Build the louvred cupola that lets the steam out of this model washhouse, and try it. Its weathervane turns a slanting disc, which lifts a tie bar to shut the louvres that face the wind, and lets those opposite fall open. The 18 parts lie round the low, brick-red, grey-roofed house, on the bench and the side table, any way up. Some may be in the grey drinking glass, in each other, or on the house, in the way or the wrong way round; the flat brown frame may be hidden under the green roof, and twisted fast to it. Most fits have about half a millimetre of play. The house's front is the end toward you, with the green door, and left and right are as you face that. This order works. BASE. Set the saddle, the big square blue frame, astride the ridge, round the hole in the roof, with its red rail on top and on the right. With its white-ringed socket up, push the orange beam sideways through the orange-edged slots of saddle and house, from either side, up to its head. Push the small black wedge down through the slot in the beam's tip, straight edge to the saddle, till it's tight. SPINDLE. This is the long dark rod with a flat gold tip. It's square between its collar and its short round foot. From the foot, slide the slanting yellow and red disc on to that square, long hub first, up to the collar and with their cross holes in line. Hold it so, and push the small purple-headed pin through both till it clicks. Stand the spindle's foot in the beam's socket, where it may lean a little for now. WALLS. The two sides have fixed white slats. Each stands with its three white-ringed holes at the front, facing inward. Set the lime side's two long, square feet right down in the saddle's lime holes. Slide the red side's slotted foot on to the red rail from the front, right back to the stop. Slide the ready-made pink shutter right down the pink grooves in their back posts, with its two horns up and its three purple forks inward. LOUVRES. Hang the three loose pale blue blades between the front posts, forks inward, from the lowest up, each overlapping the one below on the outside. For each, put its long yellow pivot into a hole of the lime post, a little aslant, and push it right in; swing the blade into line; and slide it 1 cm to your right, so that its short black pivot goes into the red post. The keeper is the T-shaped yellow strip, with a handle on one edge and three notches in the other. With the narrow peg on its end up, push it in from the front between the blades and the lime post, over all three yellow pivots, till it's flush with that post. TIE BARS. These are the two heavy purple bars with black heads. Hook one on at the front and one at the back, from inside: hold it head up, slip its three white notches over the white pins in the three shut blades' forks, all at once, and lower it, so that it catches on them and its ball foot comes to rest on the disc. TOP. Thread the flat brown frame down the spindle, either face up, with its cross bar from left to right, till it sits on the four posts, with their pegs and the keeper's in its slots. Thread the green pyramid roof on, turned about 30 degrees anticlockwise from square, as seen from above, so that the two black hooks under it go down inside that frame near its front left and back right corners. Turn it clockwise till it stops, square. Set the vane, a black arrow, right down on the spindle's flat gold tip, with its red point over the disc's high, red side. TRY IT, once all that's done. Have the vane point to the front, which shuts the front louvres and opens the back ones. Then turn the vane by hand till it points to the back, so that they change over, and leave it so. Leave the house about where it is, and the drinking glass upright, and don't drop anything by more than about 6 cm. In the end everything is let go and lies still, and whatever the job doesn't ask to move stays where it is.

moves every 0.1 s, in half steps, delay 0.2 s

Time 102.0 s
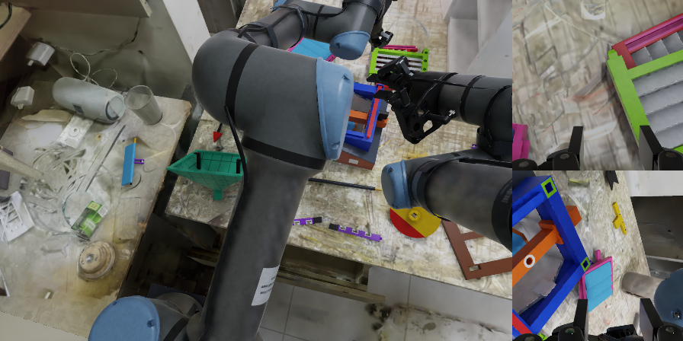C565 R549651365449559562460420544036 L563698436517594530584502445039

L518512512504484498500
L517512511504486498500
L515510510504488498500
L515510507504490498500
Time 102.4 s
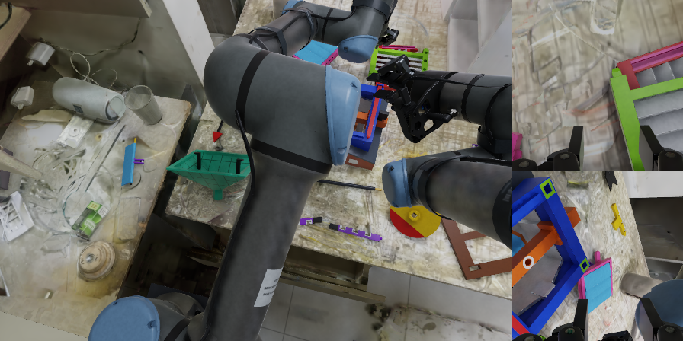C565 R549651365449559562460420544036 L566699439514593534589503455039

L515510507504490498500
L513510506504490498500
L512508504504490498500
L509508505501492498500
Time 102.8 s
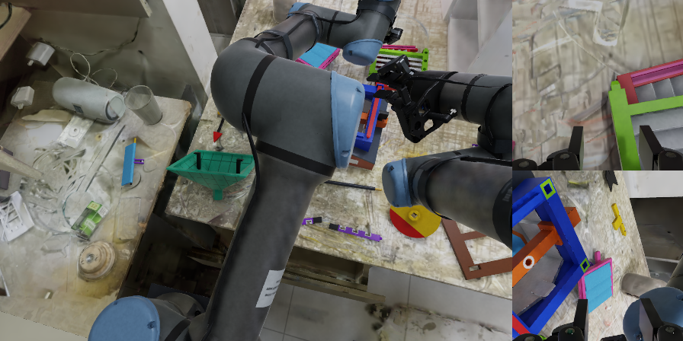C565 R549652365449559562460420544036 L568699440513591538592503461039

L508508503501494498500
L509508502501494498500
L509508502
L507508501500496500500
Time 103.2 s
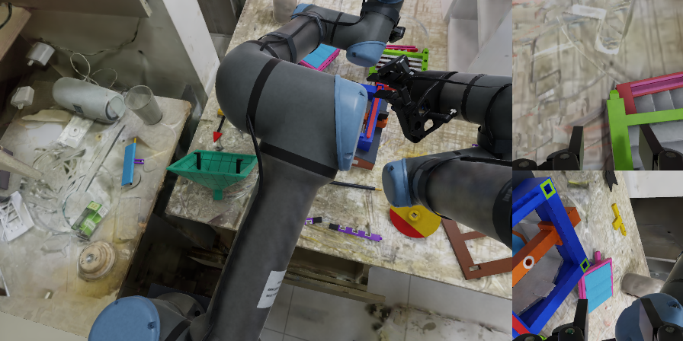C565 R549652365449559562460420544036 L569700442512591540594503466039

L506508502502496501500
L506508499500494500500
L507508501501496498500
L506508499501496498500
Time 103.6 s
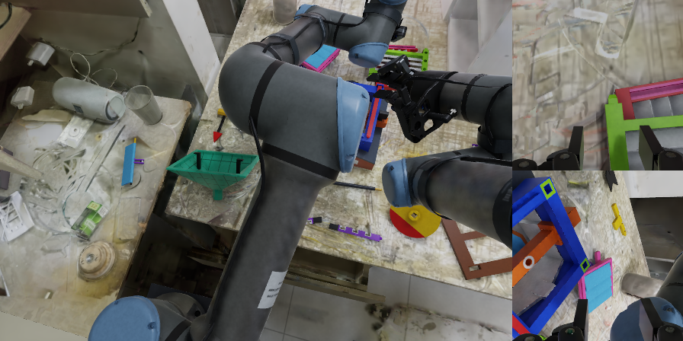C565 R549652365449559562460420544036 L570700442511590542595503469039

L506508499
L506510499500496500500
L507508501501496498500
L507508501
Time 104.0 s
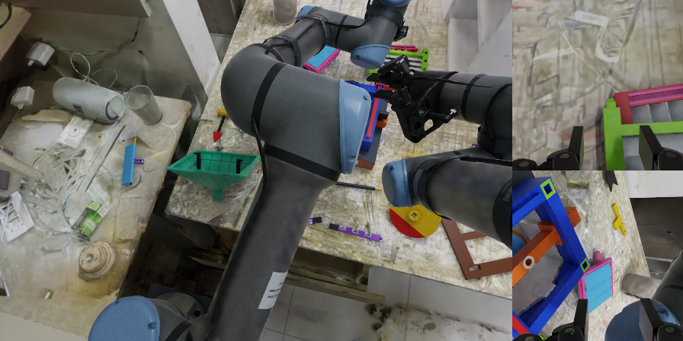C565 R549652365449559562460420544036 L571700443511590543596502471039

L506508499501496498500
L506510499500496500500
L506508499500494500500
L506506499
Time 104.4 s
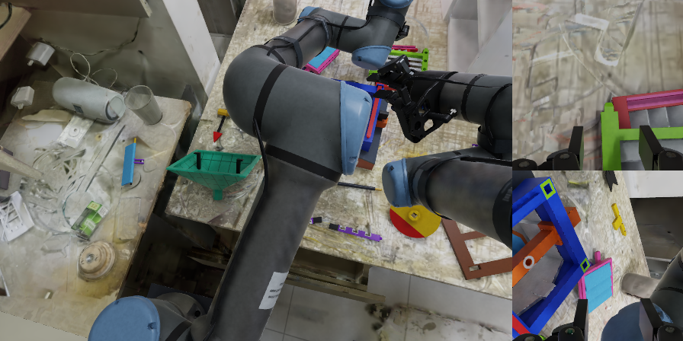C565 R549652365449559562460420544036 L572700443511589544596502473039

L502508497
L502508497
L502508497
L502508497
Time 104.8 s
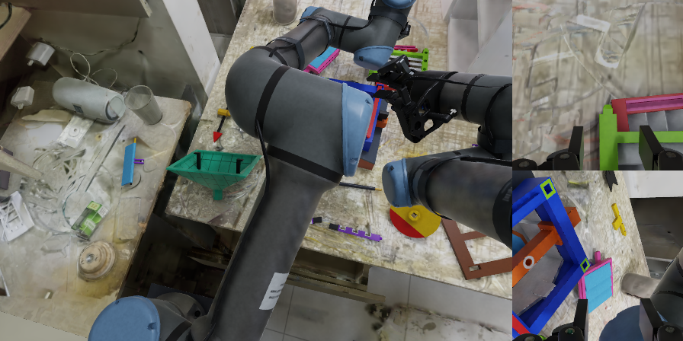C565 R549652365449559562460420544036 L572700444510589544597502475039

L501504498
hold
hold
hold
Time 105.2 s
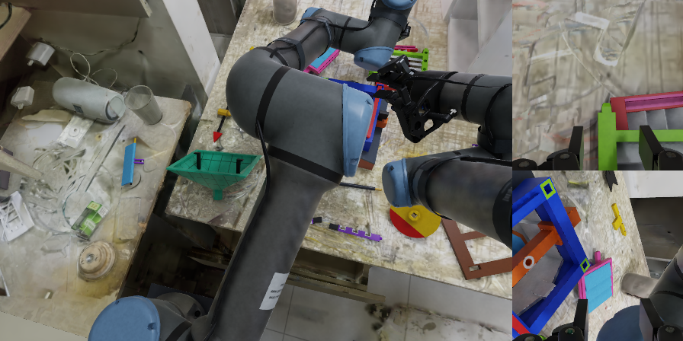C565 R549652365449559562460420544036 L572701443510589544597502475039

L500508503
L502514507
L503520510
L501518511
L500520510
L498518512
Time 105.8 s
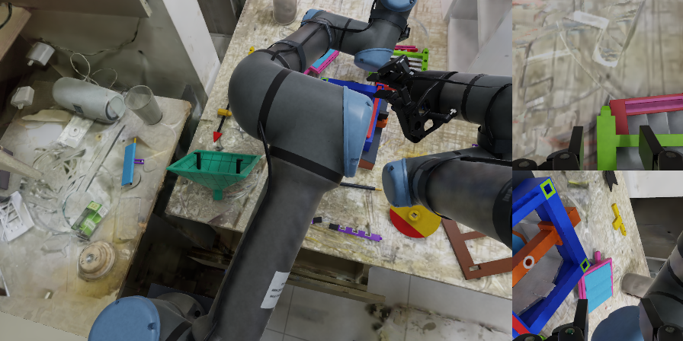C565 R549652365449559562460420544036 L573704444510589544597502475039

L500518510
L498512509
L499512507
L499512507
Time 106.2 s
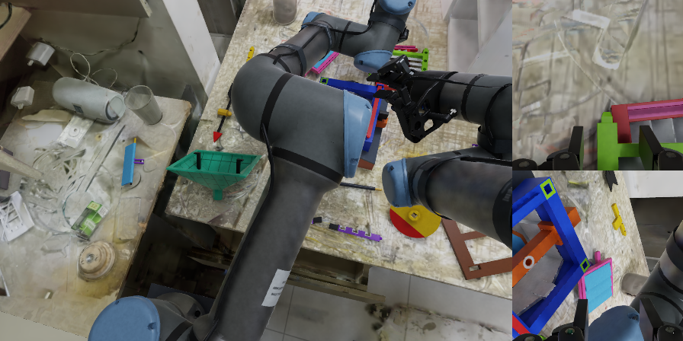C565 R549652365449559562460420544036 L573707446510589544597502475039

L499512507
L498510506
L498510506
L499510507
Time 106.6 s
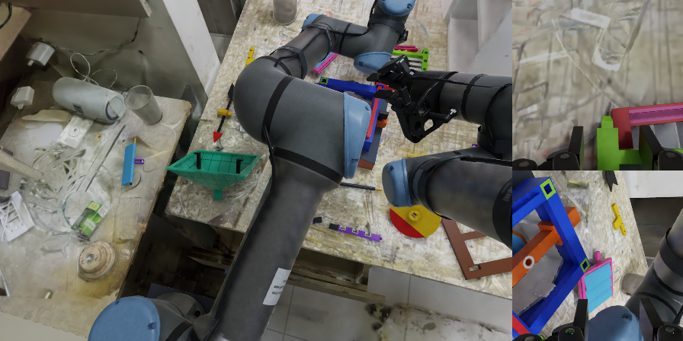C565 R549652365449559562460420544036 L574709447510589544597502475039

L499508507
L498506506
L498506503
L498506503
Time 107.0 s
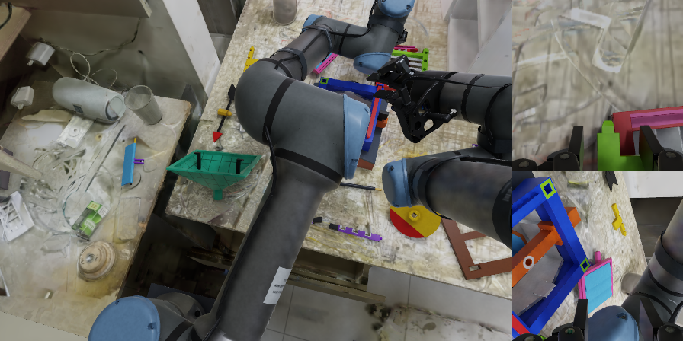C565 R549652365449559562460420544036 L574711448510589544597502475039

L499506504
L499506504
L499506504
L499504504
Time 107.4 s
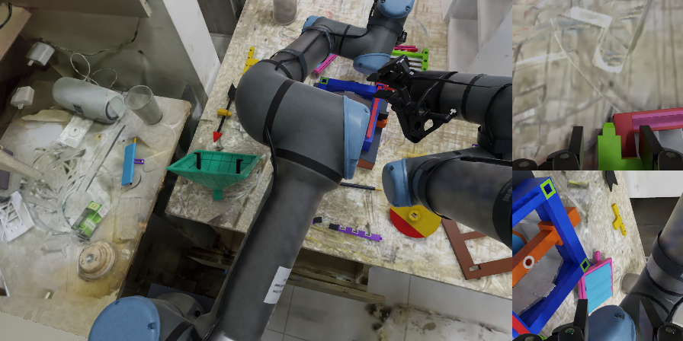C565 R549652365449559562460420544036 L574712448510589544597502475039

L499504504
L498504503
L498506503
L498506506
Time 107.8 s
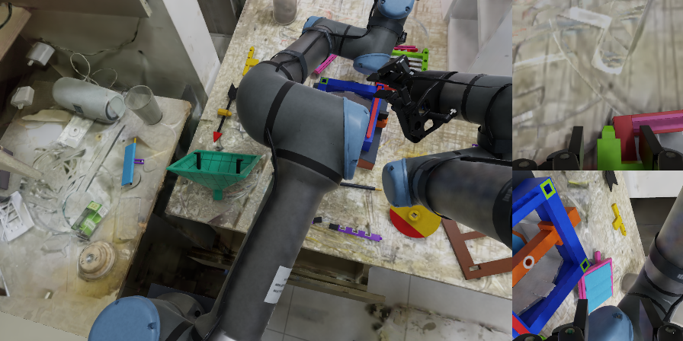C565 R549652365449559562460420544036 L574713449510589544597502475039

L498506506
L498502503
hold
L499500502500500500486
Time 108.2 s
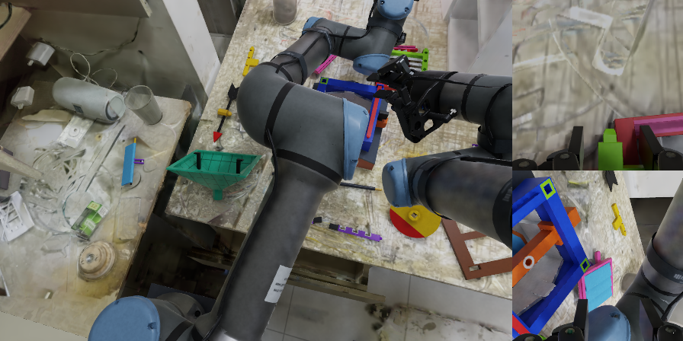C565 R549652365449559562460420544036 L574713449510589544597502475039

L499500502501500498486
L499500502501500498460
L497500500500500500473
L499496502500500500475
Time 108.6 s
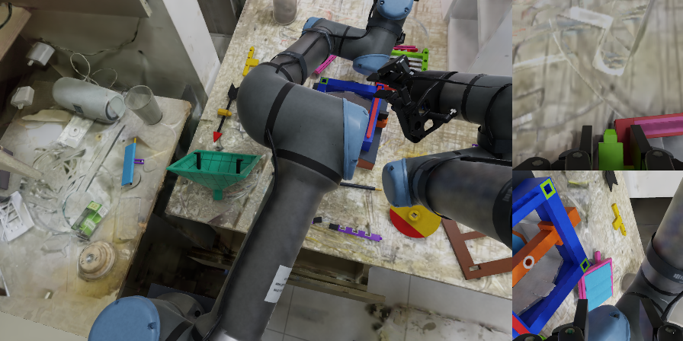C565 R549652365449559562460420544036 L574714449510589545597501475025

L497498500502500501483
L499498502502500501483
L499498502500500500483
hold
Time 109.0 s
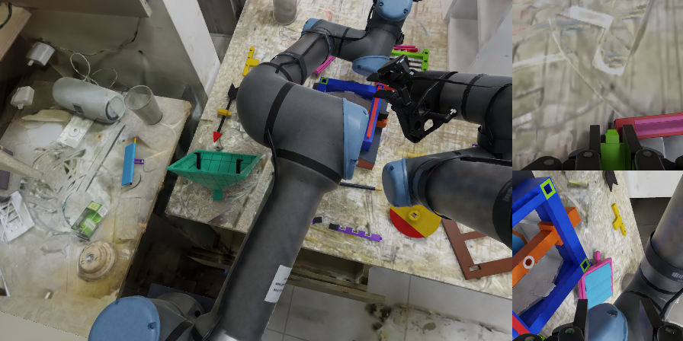C565 R549652365449559562460420544036 L574714449510589545597502475017

hold
hold
hold
L500488500
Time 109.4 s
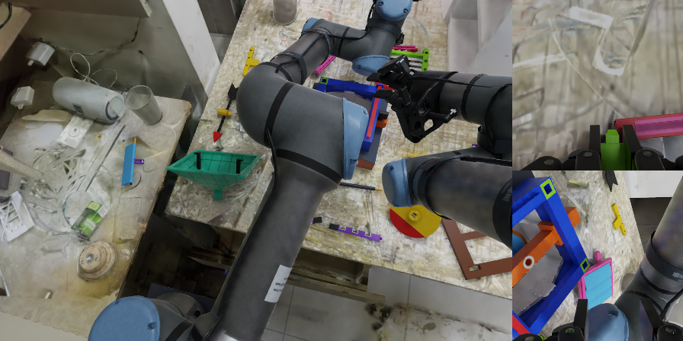C565 R549652365449559562460420544036 L574714449510589545597502475017

L500476500
L500464500
L502458501
L502460501
L500462500500502500490
L500462497
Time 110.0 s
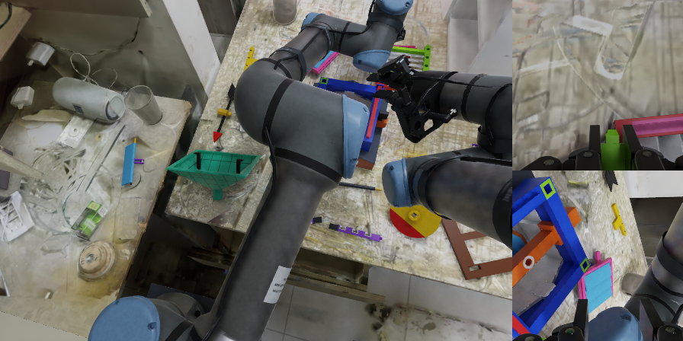C565 R549652365449559562460420544036 L574708449510589544597502475017

L500462497499504502490
L498464493496510505490
L497466488492516507490
L496464486492518507490
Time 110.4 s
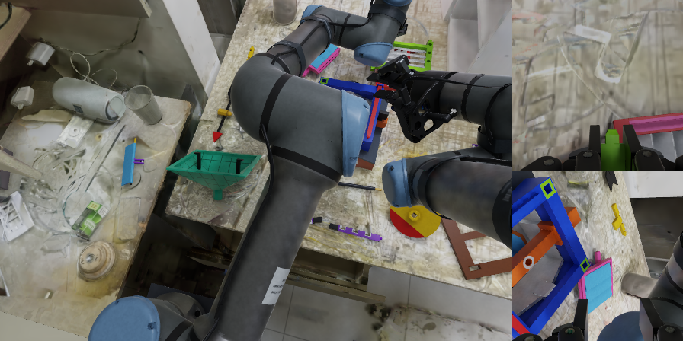C565 R549652365449559562460420544036 L573703449510590543596503472017

L494468482491520505490
L492470481489522507490
L492470478489524507490
L496476486493516505490
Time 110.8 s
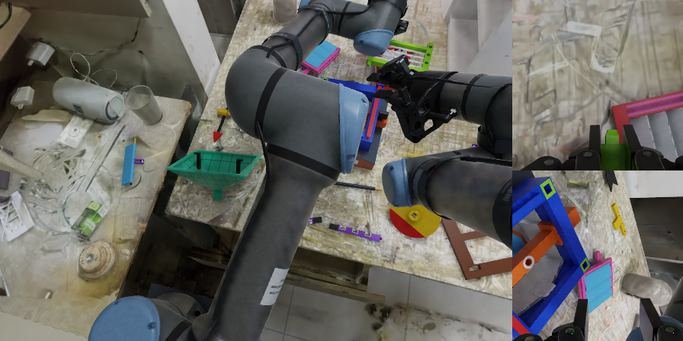C565 R549652365449559562460420544036 L572698445511593536591505460017

L496472486493516502490
L494474485492518504490
L494466482491524505490
L496474486492520504490
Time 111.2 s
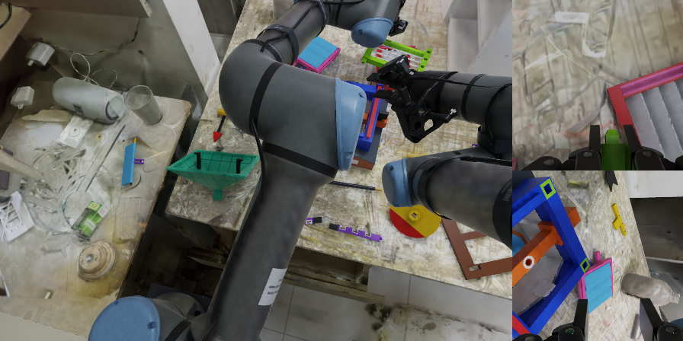C565 R549652365449559562460420544036 L571694442512595529586505449017

L496472486492518504490
L494468485490518503490
L494464482490522503490
L494468485492520501490
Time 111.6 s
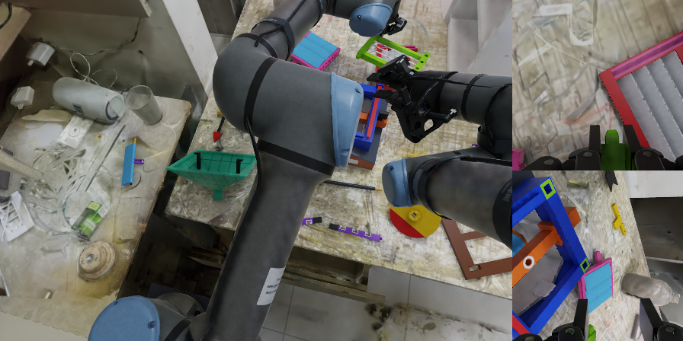C565 R549652365449559562460420544036 L570691439512597522579504438017

L496468486494520501490
L494466485492518501490
L494464482492520501490
L494468485492520501490
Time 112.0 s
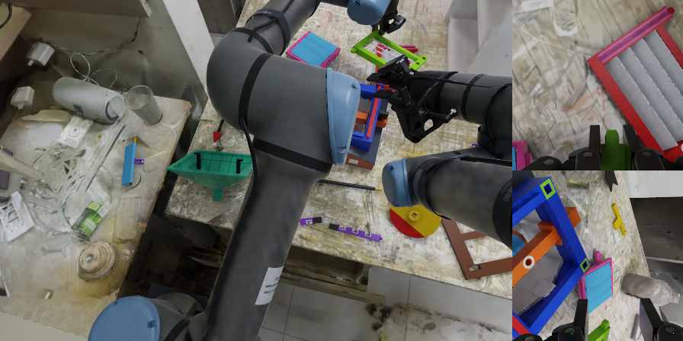C565 R549652365449559562460420544036 L568686436513598515570501429017

L495468483493520499490
L495468483491520498490
L494464482491520498490
L494464485491520498490
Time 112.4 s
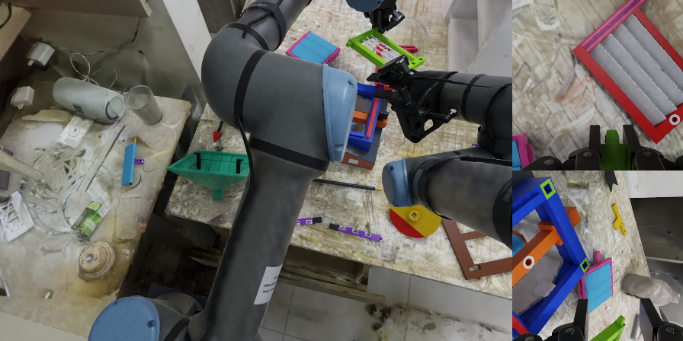C565 R549652365449559562460420544036 L567682432515599507561497420017

R497500500 L492464484491520498490
R496500499 L494466482492520497490
R494500501 L494464482492520497490
R494500501 L495464483492520497490
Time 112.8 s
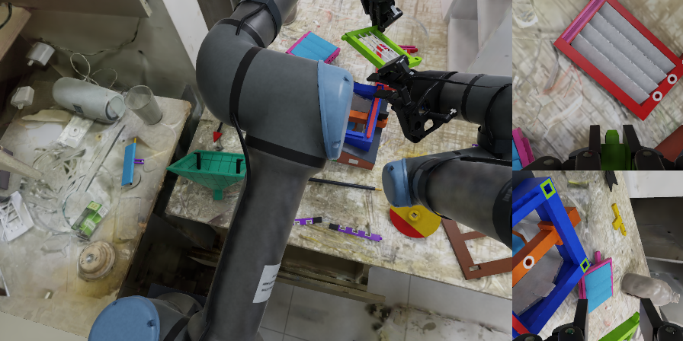C565 R549651365449559562460420544036 L566677429516599499550491414017

R494500501 L496474489494514498490
R494500501 L496478489495512496490
R493500502 L496476486495514496490
R493500502 L494466482494520495490
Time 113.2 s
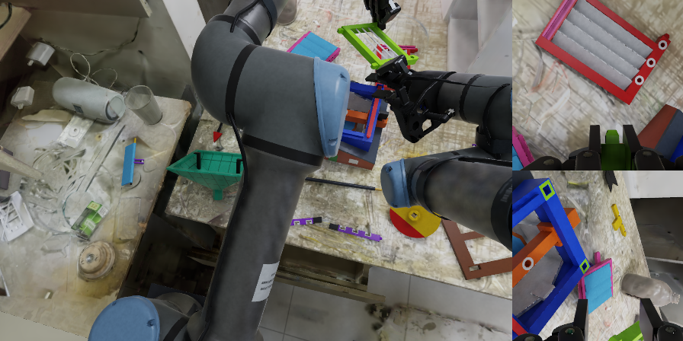C565 R549652365449559562460420544036 L565673427517598494541487410017

R493498502 L494466482492520494490
R494498501 L496474489495512496490
R494498501 L496474489495512496490
R493498502 L496472486494514495490
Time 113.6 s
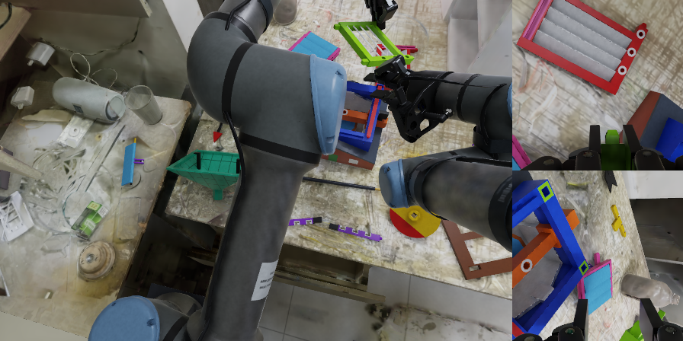C565 R548652365449560562460420544036 L563668424519597487530482406017

R493498502 L495464481493520492490
R493498502 L494468482493518492490
R494500501 L496476486495514493490
R493500502 L494474488495512493490
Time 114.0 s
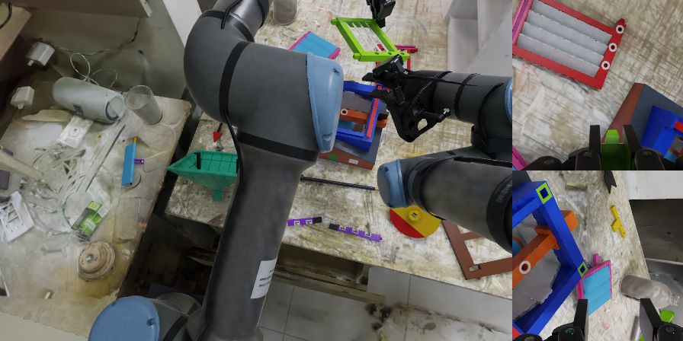C565 R547652365449560562460420544036 L562664421521596481519477405017

R493500502 L494476485493514492490
R493498502 L492470481493518492490
R493498502 L494466482493518489490
R494498501 L496480486495512493490
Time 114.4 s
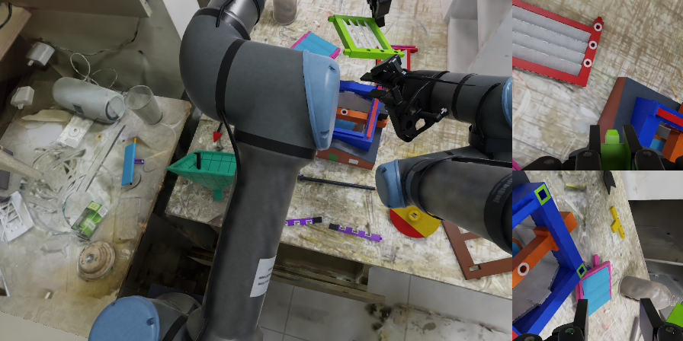C565 R546652366449560562460420544036 L561660418523594475509473404017

R493500502 L497478488495512493490
R493500502 L495476483496514492490
R490500503 L493474479493518489490
R490498503 L491474480492518488490
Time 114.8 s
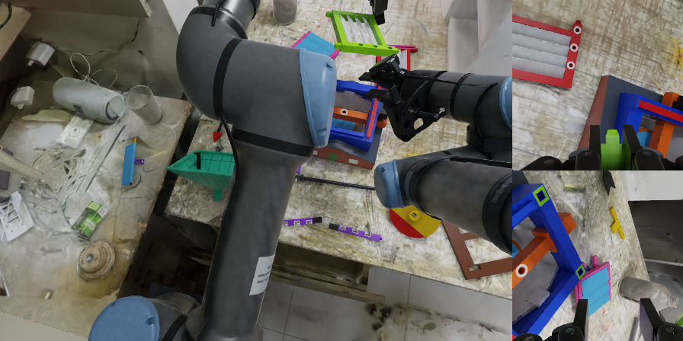C565 R545652366449560562460420544036 L560656415525592470499469405017

R490498503 L495470481493518487490
R490498503 L493476479493518487490
R490500503 L492476478494518485490
R490500503 L492472481496516486490
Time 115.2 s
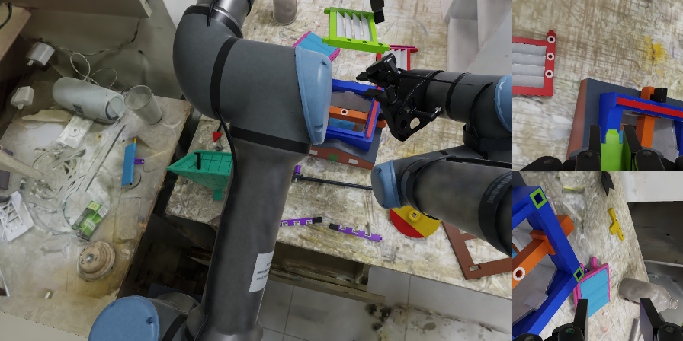C565 R544652366449560562460420544036 L559652411528588462486465407017

R490500503 L492478478494516485490
R490498503 L493472477494516485490
R489498504 L492470475494518482490
R490498503 L494474482496514486490
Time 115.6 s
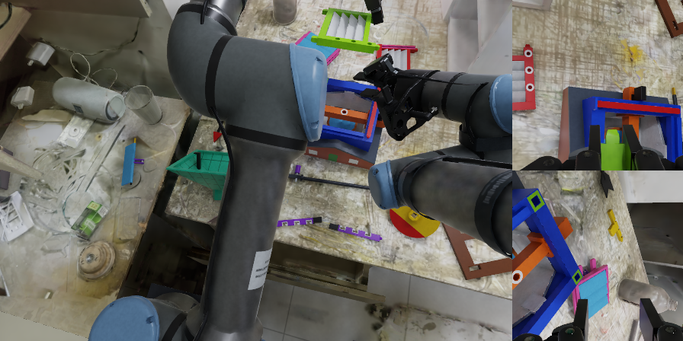C565 R542652366449560562460420544036 L557648407531584456473463411017

R490500503 L492478481497514485490
R490500503 L492480478497516482490
R488500503 L490480471495518478490
R490498503 L494482482497512485490
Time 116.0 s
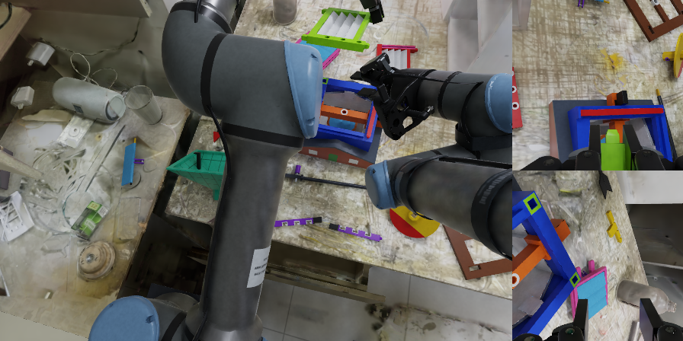C565 R541652367449560562460420544036 L556645403535579450460464416017

R492500501 L492486481498510483490
R490500503 L490488477496512479490
R490500503 L490484471496516476490
R490500503 L490488471497516475490
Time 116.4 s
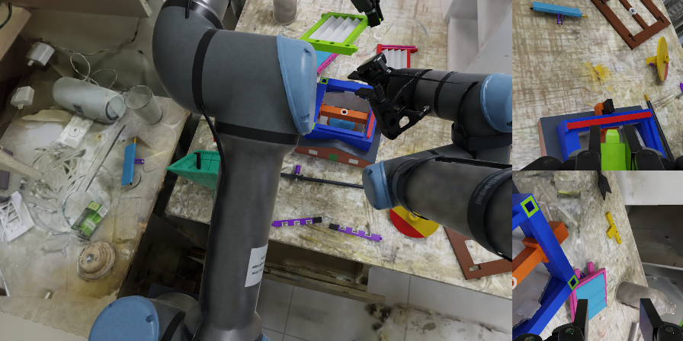C565 R540652367449559562460420544036 L554643399540573445449467420017

R490498503 L490494471498514473490
R490498503 L490496471497512472490
R492498504 L490500474497512475490
R493500502 L490506474499510476490
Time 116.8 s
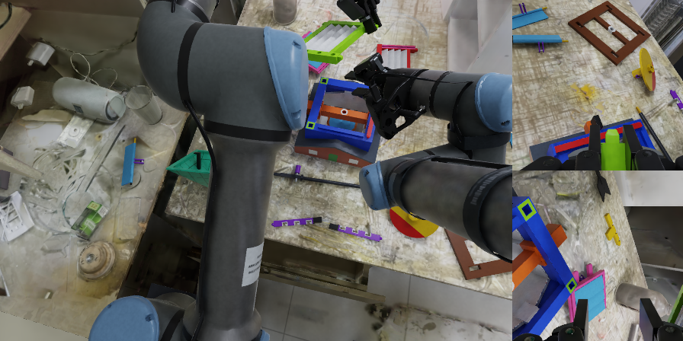C565 R538651368449559562460420544036 L552643394546565439437475426017

R492500501 L490508474502510476490
R493500499 L493504479501506480490
R494500501 L494504485500504484490
R496500502 L494508488500502487490
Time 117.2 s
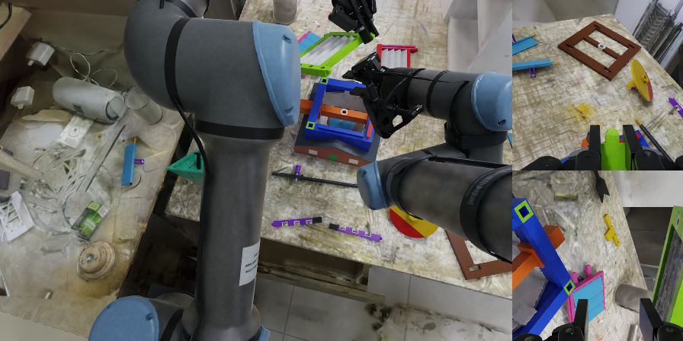C565 R537651368449560562460420544036 L550645390551557436430485431017

R494500501 L496510486503504487490
R494498501 L496510489503504487490
R494498501 L497508490502502488490
L496506492500502490490
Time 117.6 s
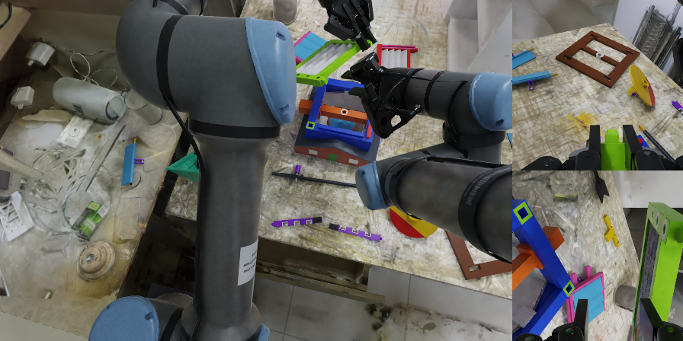C565 R536651368449559562460420544036 L549647387554553435427490432017

R496500502 L497504490502502491490
L496504492501502493490
L499502494
R497498500 L500500497501500496490
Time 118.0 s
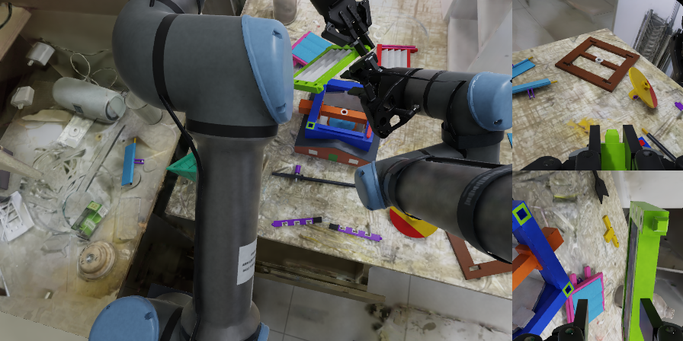C565 R536652368449560562460420544036 L549649385556550434426495433017

R496498499 L499502494499500494490
R497498500 L498504496501502493490
R497498500 L498502496
L500504497
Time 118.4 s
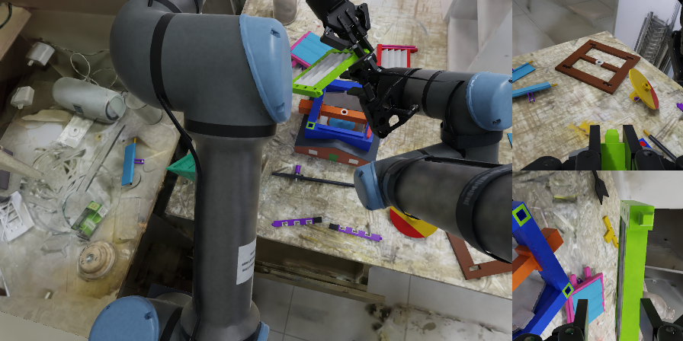C565 R536652368449560562460420544036 L548650385557549434425497434017

R497500500 L500504497500500497490
L500502497
L500502497501500496490
L500502497
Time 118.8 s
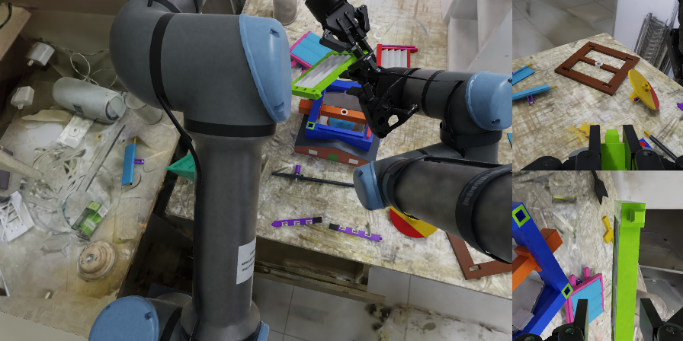C565 R535651368449559562460420544036 L548651384557548434425499434017

L498500499501500496490
R499500502
L500500497
R497500500 L500500497500500497490
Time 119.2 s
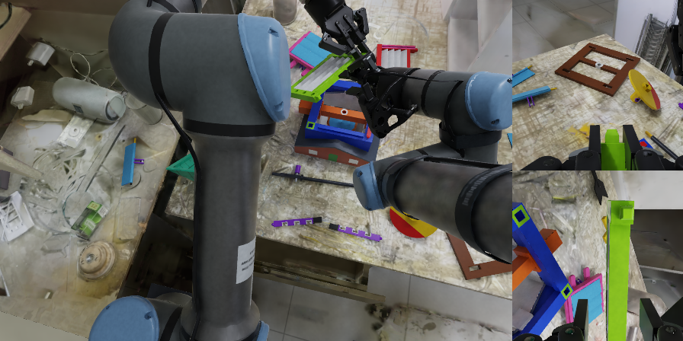C565 R535651368449559562460420544036 L548652384558547433425500434017

L500500497
L500498497501500496490
L500502497
hold
